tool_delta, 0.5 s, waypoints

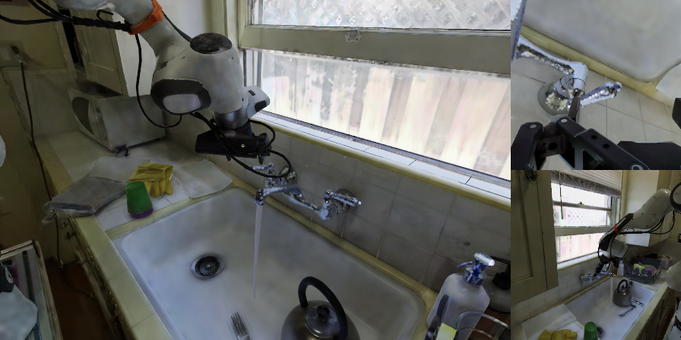R -23 323 669, 16 88 45, -96 3 28, 89. Camera 547, 0 47 89, 100 -1 0

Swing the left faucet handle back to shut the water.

R491494504498497505499
